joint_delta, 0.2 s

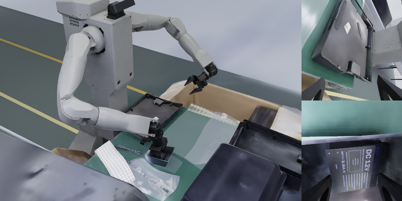R joints -60 -54 92 97 57 40 40, 532 -209 31, 12 17 -98, -15 98 15, 62. L joints 40 72 -70 -85 52 33 87, 412 332 137, -40 -83 -40, -56 -13 82, 71. Camera 1219 -1352 1309, -45 69 -56, 83 55 0

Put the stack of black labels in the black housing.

R501498499495506507470501 L500500500500500500500501
